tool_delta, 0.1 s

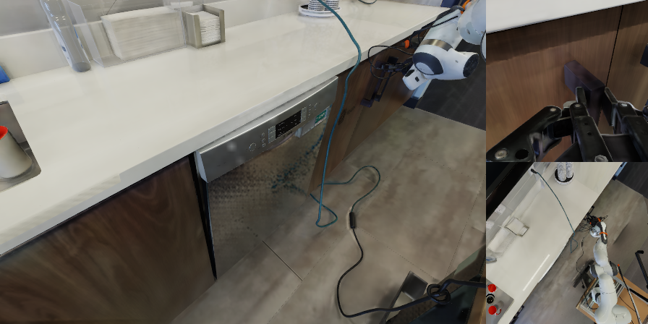R 642 406 1057, -22 37 90, 97 0 24, 22. Camera 296, 0 68 73, 100 -1 0

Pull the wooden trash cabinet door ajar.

R500500500500500500493
